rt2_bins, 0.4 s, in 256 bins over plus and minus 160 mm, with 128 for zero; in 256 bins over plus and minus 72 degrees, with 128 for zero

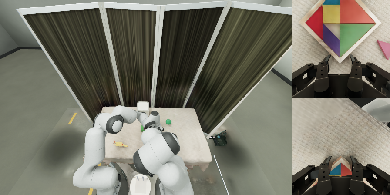R 292 -225 21, 13 7 -99, -51 86 0, 37. L 428 -145 19, -13 -8 -99, -52 86 0, 38. Camera -110 -56 1147, 69 2 -72, 2 -100 0

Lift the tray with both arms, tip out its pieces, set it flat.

0 127 145 153 141 136 143 142 116 160 155 141 137 144 141
